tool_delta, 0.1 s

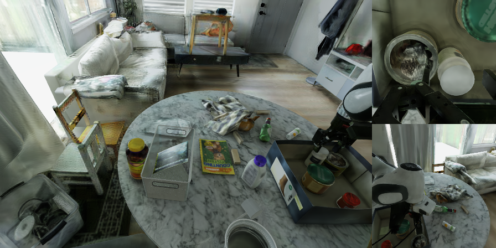R 574 491 483, 1 100 -2, -100 1 1, 72. Camera 595, 3 63 78, 100 -5 0

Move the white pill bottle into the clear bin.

R492503511499498499499
